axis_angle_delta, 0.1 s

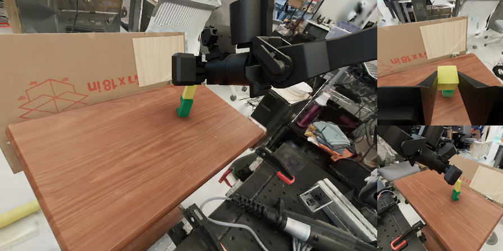R 593 -53 153, 81 -24 -54, -28 -96 1, 25. Camera 313 308 367, 43 -64 -64, -64 -71 28

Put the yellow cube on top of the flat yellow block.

position: 0.3 -0.4 0.0; rotation: -0.04 0.02 -1.00 0.3; gripper: 0.0
